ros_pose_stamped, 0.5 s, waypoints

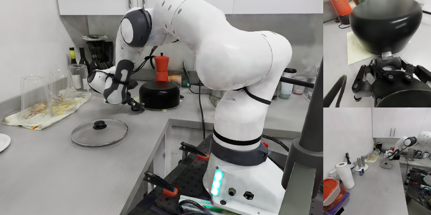R 630 -385 10, -20 -73 -65, -94 32 -7, 84. Camera -123 498 491, 52 -76 -38, -82 -57 0
pose: {position: {x: 0.6300, y: -0.3853, z: 0.0101}, orientation: {x: 0.517, y: -0.747, z: 0.268, w: 0.321}}
gripper: {position: 0.0836}

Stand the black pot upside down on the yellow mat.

pose: {position: {x: 0.6323, y: -0.3876, z: 0.0109}, orientation: {x: 0.520, y: -0.738, z: 0.279, w: 0.326}}
gripper: {position: 0.0434}
